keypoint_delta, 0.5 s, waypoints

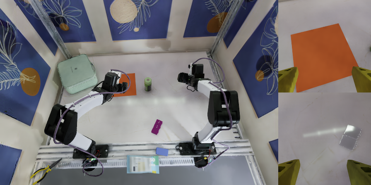R 280 847 608, -10 73 68, 97 21 -8, 66. L -164 808 547, 15 67 73, 98 -1 -20, 76. Camera 925, -3 86 51, 100 4 0

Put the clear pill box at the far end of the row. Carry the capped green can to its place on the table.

R514486557525555446511543408 L582455523480550442489546440
